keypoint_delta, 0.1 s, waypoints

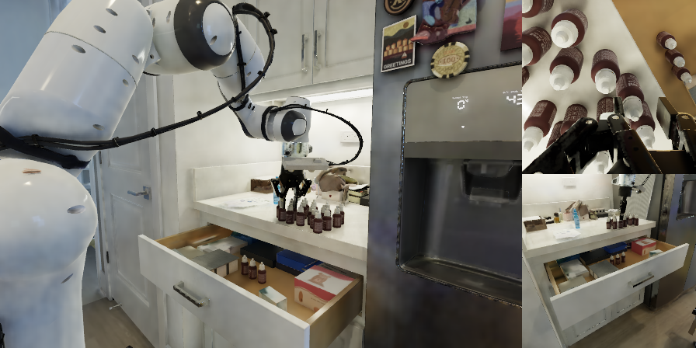R 95 211 903, -6 99 15, -97 -2 -23, 36. Camera 278, 0 12 99, 100 0 0

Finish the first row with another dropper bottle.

R502504502501499503509502505
